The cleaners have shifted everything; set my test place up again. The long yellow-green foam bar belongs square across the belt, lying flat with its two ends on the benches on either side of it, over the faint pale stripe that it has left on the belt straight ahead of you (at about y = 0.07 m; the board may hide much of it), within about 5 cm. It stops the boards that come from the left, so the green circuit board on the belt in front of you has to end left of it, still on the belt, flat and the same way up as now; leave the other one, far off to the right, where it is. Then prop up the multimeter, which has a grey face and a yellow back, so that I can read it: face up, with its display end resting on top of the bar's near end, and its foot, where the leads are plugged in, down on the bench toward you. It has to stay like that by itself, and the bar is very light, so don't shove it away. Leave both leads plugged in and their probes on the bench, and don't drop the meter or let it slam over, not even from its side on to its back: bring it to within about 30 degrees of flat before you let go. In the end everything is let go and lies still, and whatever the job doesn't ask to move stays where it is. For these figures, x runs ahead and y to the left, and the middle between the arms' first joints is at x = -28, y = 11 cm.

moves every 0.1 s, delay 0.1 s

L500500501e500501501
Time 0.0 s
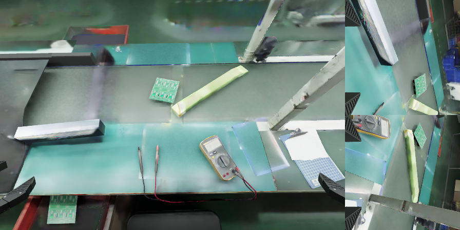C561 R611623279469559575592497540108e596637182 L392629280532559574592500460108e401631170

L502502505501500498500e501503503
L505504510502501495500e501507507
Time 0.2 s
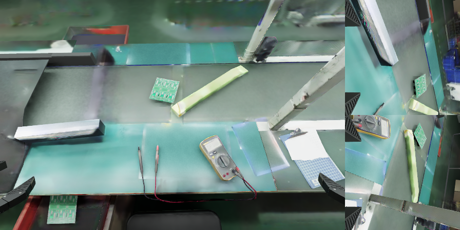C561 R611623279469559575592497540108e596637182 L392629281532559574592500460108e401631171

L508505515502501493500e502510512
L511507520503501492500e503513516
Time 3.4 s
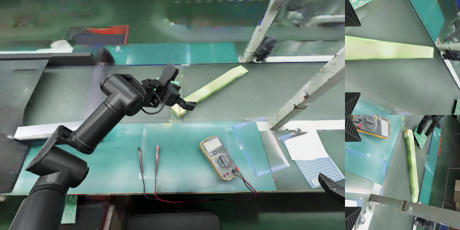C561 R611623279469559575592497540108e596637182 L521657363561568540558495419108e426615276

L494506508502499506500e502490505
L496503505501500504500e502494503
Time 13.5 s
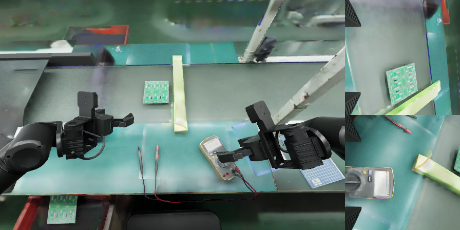C561 R548650296465591520585522548108e628597236 L446648338513571569598500482107e375606234

R505515494492501479500
R501517492490500480500
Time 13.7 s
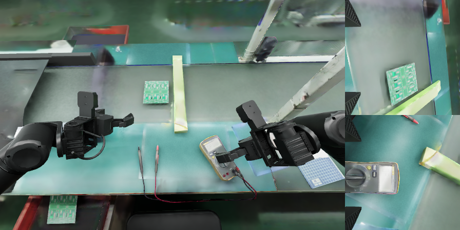C561 R550653295480597516588510545108e624599243 L446648338513571569598500481107e375606234

R500512494493500486500
R499508496496500491500e492490519
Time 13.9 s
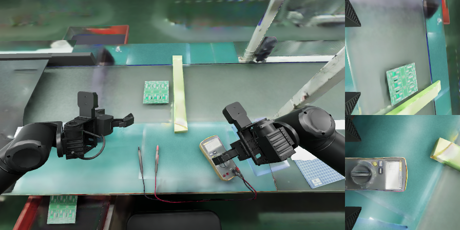C561 R550656293492599511589502545108e621600249 L446648338513571569598500481107e375606234

R499503499498500496500e498488510
R501500501
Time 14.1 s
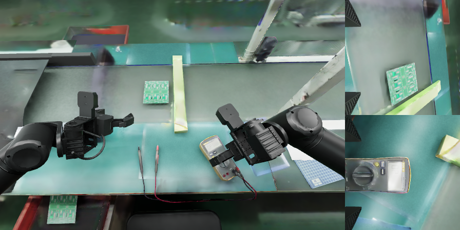C561 R550657293495599509589500545108e620599252 L446648338513571569598500481107e375606234

hold
hold
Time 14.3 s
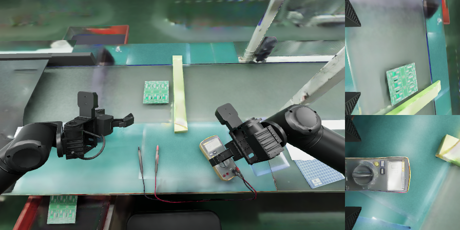C561 R550657293495599509589500545108e620598252 L446648338513571569598500481107e375606234

hold
R501509501
R500519502
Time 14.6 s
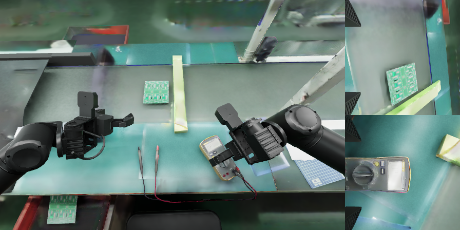C561 R550658293495599510589500545108e620599252 L446648338513571569598500481107e375606234

R499532502
R497540503e497506501
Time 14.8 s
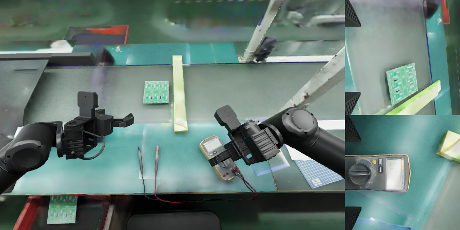C561 R550664294495599510589499545108e619600252 L446648338513571569598500481107e375606234

R497538501e498503502
R500531501
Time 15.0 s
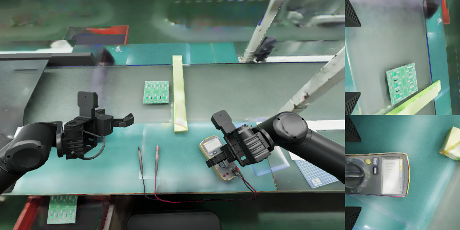C561 R549672295495599510589500545108e619602252 L446648338513571569598500481107e375606234

R499522501
R498516499
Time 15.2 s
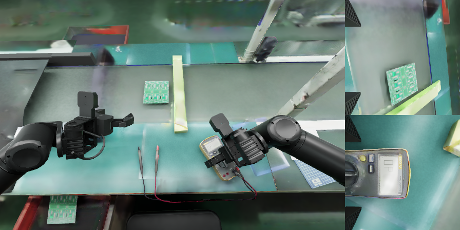C561 R549677295495599510589500545108e618603252 L446648338513571569598500481107e375606234

R499508499500500500464
R499503499500500500464
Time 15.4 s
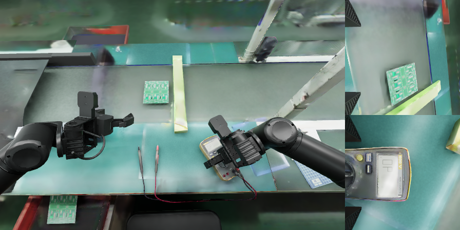C561 R549679295496599510589500545105e618604252 L446648338513571569598500481107e375606234

R499500499500500500468
R499500500500500500482
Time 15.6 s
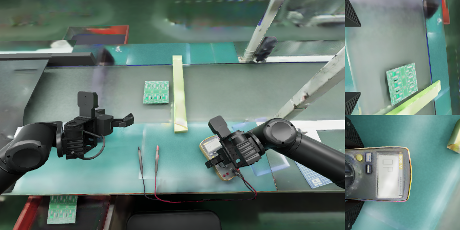C561 R549679295496599510589500545086e618604251 L446648338513571569598500481107e375606234

R499500500500500500487
R499500500500500500487
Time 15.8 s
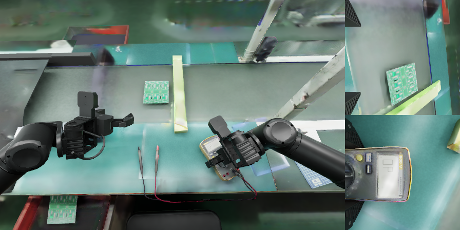C561 R549679295496599510589499545086e618604252 L446648338513571569598500481107e375606234

R499500500500500500487
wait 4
R499496500
R499493500
R497486503
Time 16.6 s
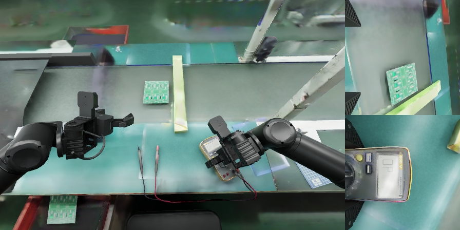C561 R549678295496599509589500545086e617604252 L446648338513571569598500481107e375606234

R495480505501501500490
R487479509503505501490
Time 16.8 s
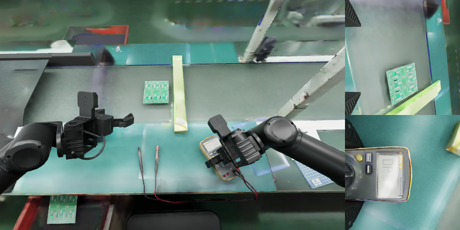C561 R548674295496599509590500544086e617603253 L446648338513571569598500481107e375606234

R481481512504507501490e496489512
R473486514505510501490e490493517
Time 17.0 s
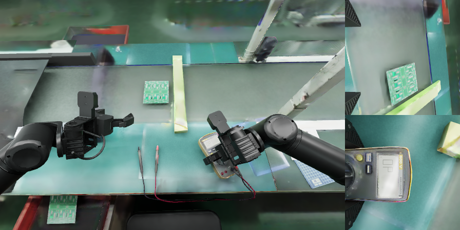C561 R544671297496599512592500538086e616602255 L446648338513571569598500481107e375606234

R469490518506512500490
R463496518507514500490
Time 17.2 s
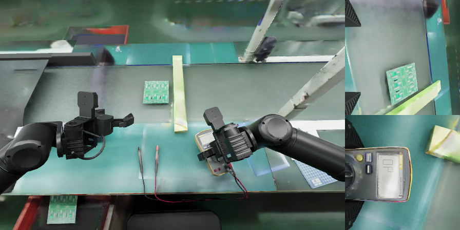C561 R538669301497599516596498529086e613602258 L446648338513571569598500481107e375606234

R461498518507515501490
R460499516507515502490e473507523
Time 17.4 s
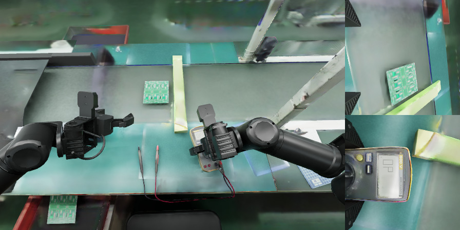C561 R530669304499598522598497517086e608605262 L446648338513571569598500481107e375606234

R460499518507515501490e470503525
R462497519507514500490
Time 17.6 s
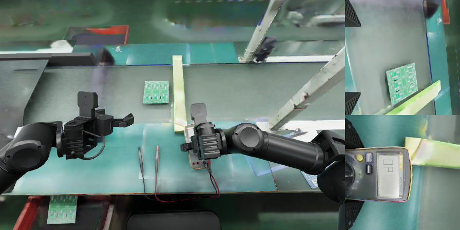C561 R522669308501597526600498505086e601607267 L446648338513571569598500481107e375606234

R461498520507515501490
R467498518507513501490
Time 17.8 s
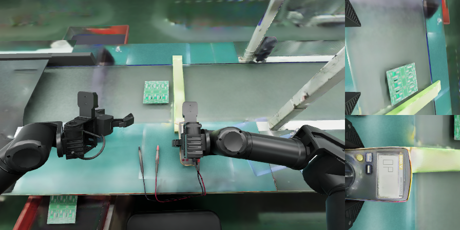C561 R514669311503595530600499493086e594606272 L446648338513571569598500481107e375606234

R472497516506510500490e468480525
R482497512505507499490e475481519
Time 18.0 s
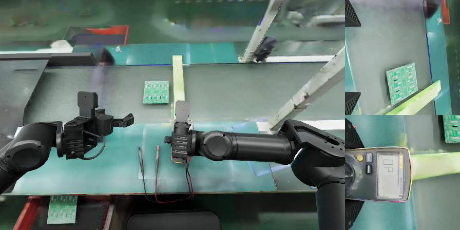C561 R508670313505594533599500485086e587604276 L446648338513571569598500481107e375606234

R488496511504505499490
R495497507502503500490
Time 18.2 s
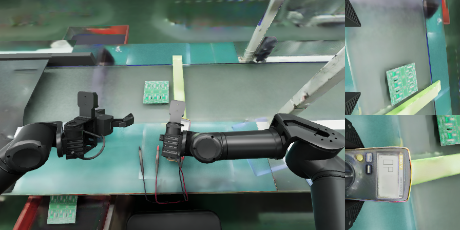C561 R505669314507594535598500482086e583602278 L446648338513571569598500481107e375606234

R498497504
R501497503
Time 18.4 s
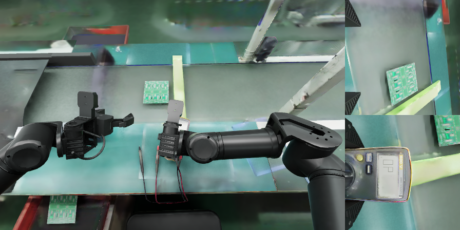C561 R505669315507593535598500481086e582601279 L446648338513571569598500481107e375606234

R501497503
R500497503
R500497503
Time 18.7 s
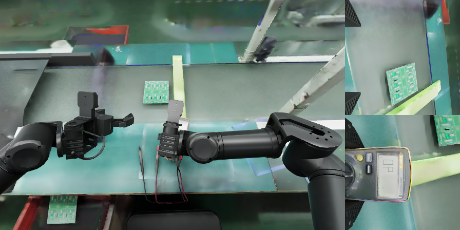C561 R505669315507593535598500481086e582601279 L446648338513571569598500481107e375606234

R501498502
hold
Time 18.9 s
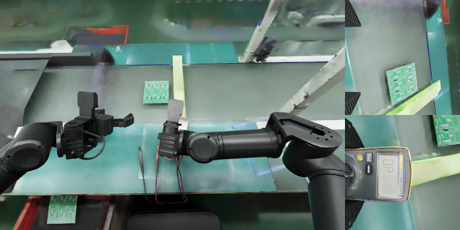C561 R505669315507593535598500481086e582601279 L446648338513571569598500481107e375606234

hold
hold
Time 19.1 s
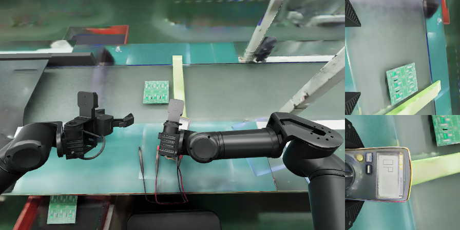C561 R505669315507593535598500481086e583601279 L446648338513571569598500481107e375606234

hold
R499504500
R499509500500499499490
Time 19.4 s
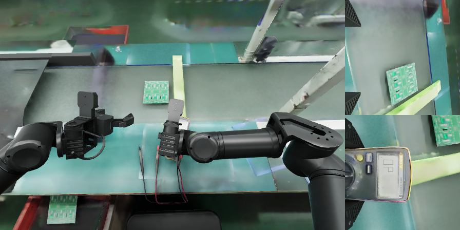C561 R505669316507593536598501481086e582601279 L446648338513571569598500481107e375606234

R500515499e496493504
R499517497e496490505
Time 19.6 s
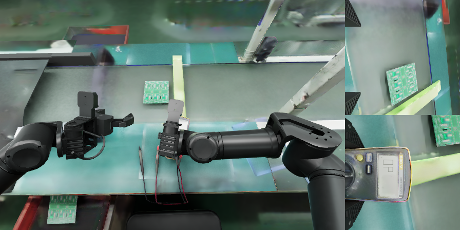C561 R504672315506593536598500481086e582600279 L446648338513571569598500481107e375606234

R501512499
R501508499
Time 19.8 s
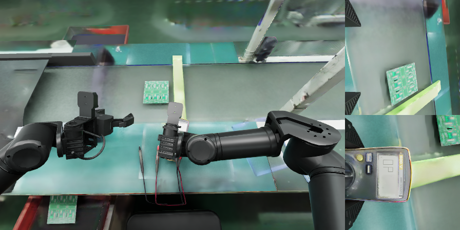C561 R505674315507593536598500482086e581599280 L446648338513571569598500481107e375606234

R501505499e498492503
R500503499e498492503
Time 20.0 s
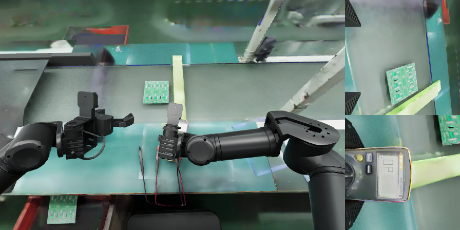C561 R505675315507593536598500481086e581598280 L446648338513571569598500481107e375606234

hold
hold
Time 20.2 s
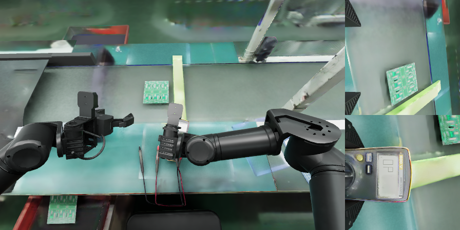C561 R505675316507593536598500481086e581597281 L446648338513571569598500481107e375606234

hold
hold
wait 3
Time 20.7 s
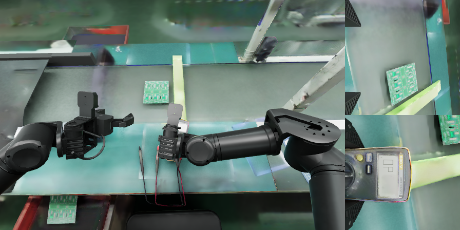C561 R505675315507593536598499482086e581597281 L446648338513571569598500481107e375606234

hold
R500501500500500500523
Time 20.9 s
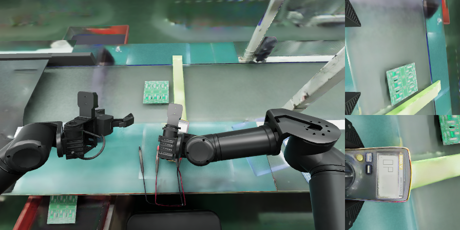C561 R505675315507593536598499482086e581597281 L446648338513571569598500481107e375606234

R500501500500500500523
R500500500500500500520
